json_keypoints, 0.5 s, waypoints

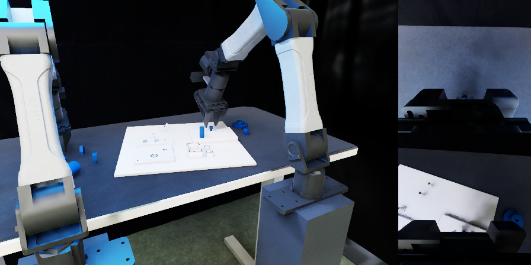R 422 -226 46, 51 3 -86, 5 -100 0, 36. L 485 263 19, 50 1 -86, 3 -100 0, 29. Camera -364 195 344, 85 -40 -35, -43 -90 -1
{"right": {"points": [361.1, -229.6, 148.9, 420.7, -198.2, 45.7, 423.6, -254.5, 45.6]}, "left": {"points": [425.1, 261.6, 122.5, 486.1, 238.2, 18.8, 484.8, 287.5, 18.7]}}

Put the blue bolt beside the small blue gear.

{"right": {"points": [357.8, -228.7, 141.6, 416.6, -198.0, 37.7, 419.2, -254.2, 37.8]}, "left": {"points": [426.2, 263.6, 127.7, 487.9, 240.0, 24.6, 486.9, 288.9, 24.4]}}
